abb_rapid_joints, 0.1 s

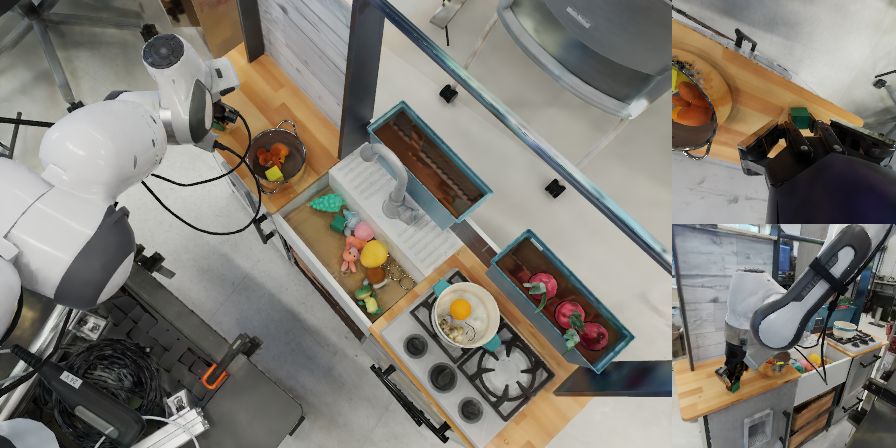R joints 8 75 18 -73 -36 153 24, 669 297 23, 16 7 -99, -33 94 1, 29. Camera 422 -280 1064, 22 19 -96, 66 -75 0
MoveAbsJ [7.6,74.8,18.2,-73.4,-36.3,153.1,23.5], vmax, fine, tool0;
g_MoveTo 28.8;

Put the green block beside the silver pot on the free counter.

MoveAbsJ [7.6,75.7,17.8,-71.7,-36.5,153.6,23.1], vmax, fine, tool0;
g_MoveTo 0.0;
